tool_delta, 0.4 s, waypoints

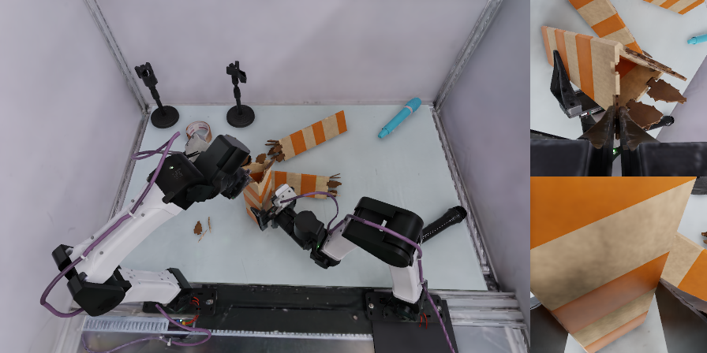R -42 863 457, -66 2 75, 75 0 66, 73. L -76 668 417, 14 74 66, 62 -58 52, 2. Camera 963, -4 85 53, 100 4 0

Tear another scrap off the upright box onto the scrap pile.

R487501498500494498494 L501509491474500561498
